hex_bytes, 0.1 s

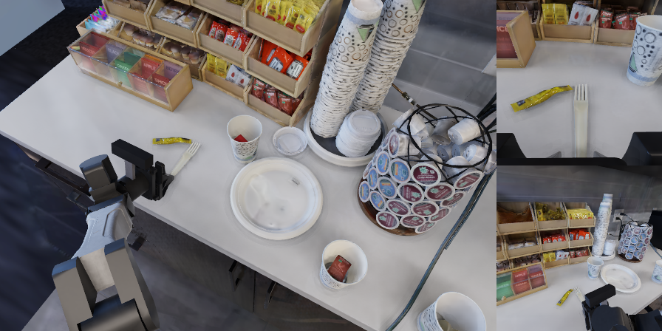R -218 748 441, 46 39 80, 87 -3 -49, 37. Camera 769, 0 85 53, 100 0 0

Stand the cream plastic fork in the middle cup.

7E780380A8008008007FE
